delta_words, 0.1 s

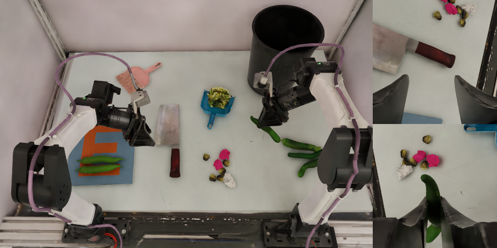R 211 786 470, -76 64 0, 21 26 94, 14. L -132 830 449, 85 52 7, 30 -38 -87, 59. Camera 968, -2 86 51, 100 2 0

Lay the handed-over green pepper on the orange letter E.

R left 34 down 1 away 9 tipnear 4 cw 4 tipleft 10 close 14 L right 45 up 15 away 10 ccw 3 tipright 12 open 1
